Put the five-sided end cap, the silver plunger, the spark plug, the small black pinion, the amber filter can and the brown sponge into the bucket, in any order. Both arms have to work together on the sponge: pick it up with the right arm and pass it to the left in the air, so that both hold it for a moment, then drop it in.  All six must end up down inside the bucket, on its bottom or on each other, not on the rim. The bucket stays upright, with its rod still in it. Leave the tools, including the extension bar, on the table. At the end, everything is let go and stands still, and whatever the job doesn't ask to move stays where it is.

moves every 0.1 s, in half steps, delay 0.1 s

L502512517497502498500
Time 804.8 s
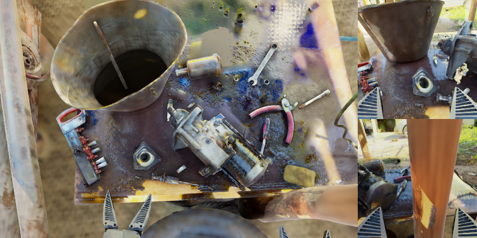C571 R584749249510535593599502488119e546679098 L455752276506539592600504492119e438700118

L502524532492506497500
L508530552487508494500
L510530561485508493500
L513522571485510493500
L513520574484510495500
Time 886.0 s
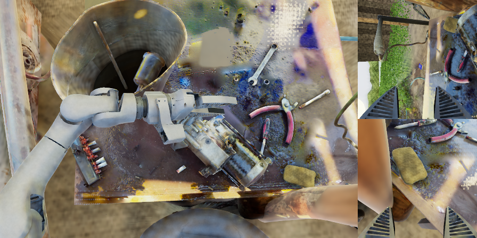C571 R623771274476584548567478571089e635693149 L530712329592537513463593497063e411662254

R498500519495490496500 L529514467512520504500
R498498516497492495500 L524514470509518505500
R496500515495490496500 L524516470511520506500
R496502515495490496500 L526512467512520504500
R499500512497494498500 L515508481508512503500
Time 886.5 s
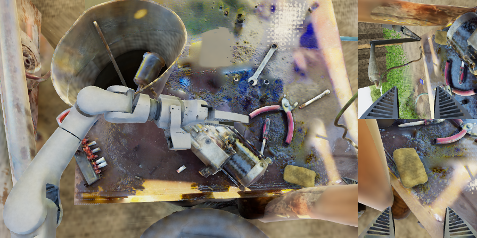C571 R622771278475587542560480577089e637689158 L538716320592540500460590515063e418663259

R495500509498494499500e502510517 L512508484505510504500
R497500508498494499500e500512516 L511510486505512504500
R501488518502496497500 L512506484506512502500
R502492514500496497500 L510506487506508502500
R499500507 L507506491504506501500
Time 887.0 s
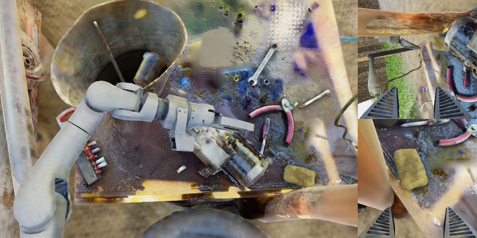C571 R621772279475588539556481580089e638690162 L541717316590542493460589524063e422662262

R499500507498496499500 L507508491503506502500e512484507
R496500505 L506508489503506502500e515480507
R495498503498496499500e500512510 L506498499506506502500
R495500503e498514509 L508500499506506502500
R503486515 L505504497
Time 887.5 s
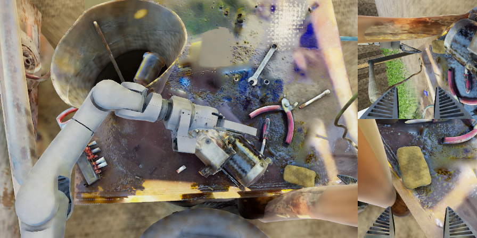C571 R621773280474590536554482582089e638690165 L543719313589543489461587529063e424660263

R504492508 L501502498
hold
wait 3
R497498510502496501500
R492494519502492501500
R482486532502488504500
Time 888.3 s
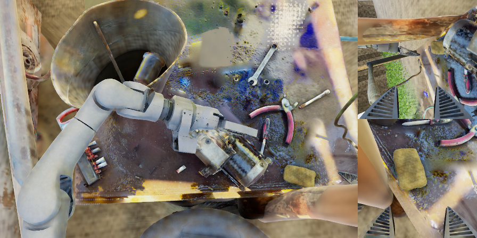C571 R621772282474589537553481583089e638690167 L543719313589544489461587530063e425660263

R476484540502484504500
R473482547498480503500
R472452572503480502500
R470440581504476501500e497544592
R464438581502472501500e487560604
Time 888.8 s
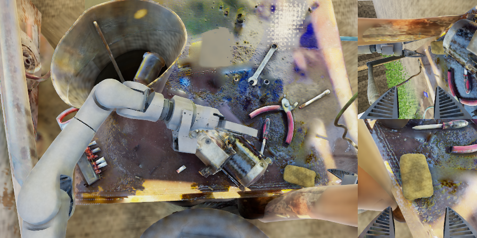C571 R616775284468590529543487589089e639691177 L543719313589544489461587530063e425660263

R453448573500468503500e479562608
R442456567500466503500e476552608
R445466554499468502500e482524590
R459474542500476503500
R483492522500484500500
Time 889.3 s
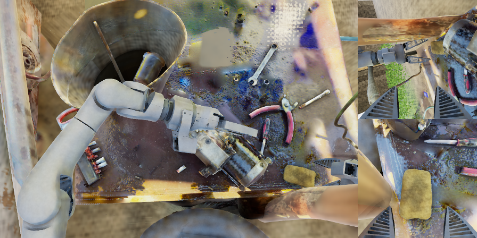C571 R607774290462591514523494597089e636701193 L543719313589544489461587530063e425660263

R484500513500488500500
R482508506499490502500
R483512502496490502500
R486510504497492500500
R489500511500494500500
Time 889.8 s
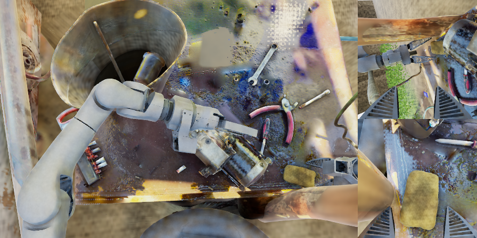C571 R604779290461592506513499599089e635699200 L543719313589544489461587530063e425660263

R491506505
R495508506499496502500
R496504505500498500460
R498494509502500501460
R499494504502500501460
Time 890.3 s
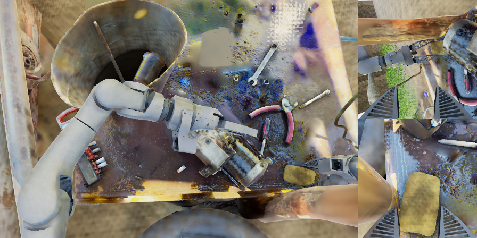C571 R603781290461592504510500599064e635698202 L543719313589544489461587530063e425660263

R499496502502500501460
R496496502502500501460
R496496502502500501460
R494482513506502505490
R490468525514506508490
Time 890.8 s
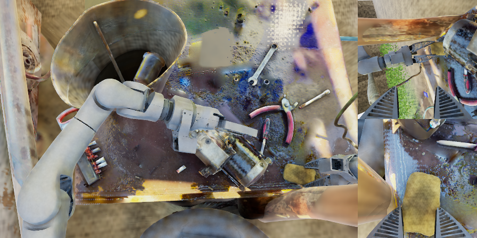C571 R602779292460591506511498599056e636697201 L543719313589544489461587530063e425660263

R486444537520508513490
R482426539523508516490
R472414539520506516490
R462412532518504516490
R445412528515500517490
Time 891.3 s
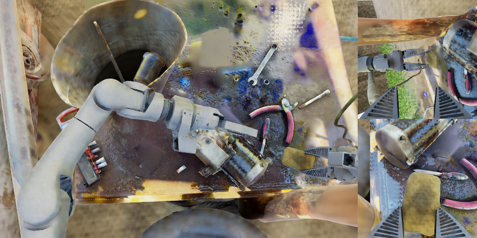C571 R596762302450583523518483597056e638693197 L543719313589544489461587530063e425660263

R434418519512498517490
R425418517510498516490
R427416519510498516490
R427414524510498516490
R429412528510496516490
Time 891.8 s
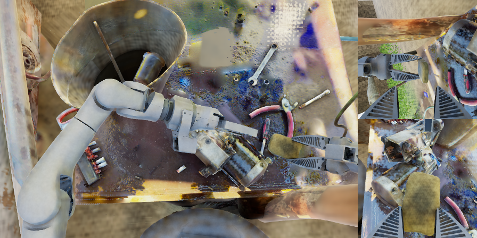C571 R578741307437572531520477595056e639690197 L543719313589544489461587530063e425660263

R455444518507498511490
R484480508
R499498502
hold
hold
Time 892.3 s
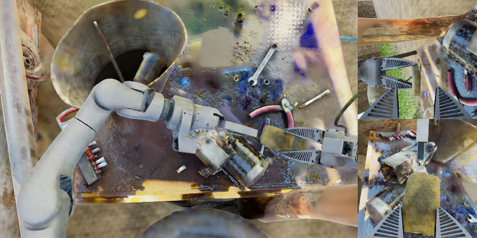C571 R571732310433567533520474594056e638690199 L543719313589544489461587530063e426661264

L519510502500502497500
L539522505499504492500
L553530501499504489500
L551532500497504490500
L534518502499502494500e531506512
L531512499e524496509
